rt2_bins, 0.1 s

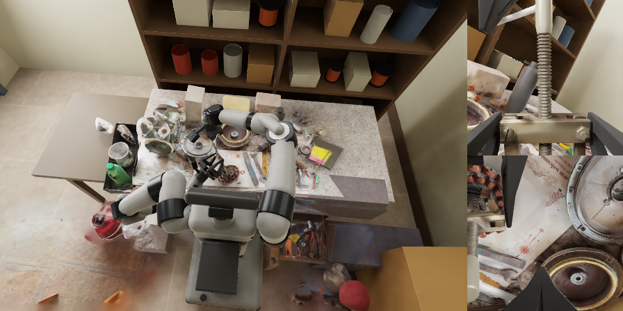R 417 94 197, -6 -7 -100, 76 64 -9, 0. L 345 64 142, 69 -63 36, -72 -54 44, 64. Camera -199 -32 1178, 48 2 -88, 7 -100 2

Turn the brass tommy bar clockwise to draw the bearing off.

0 125 120 132 128 128 127 255 128 128 128 128 128 128 190
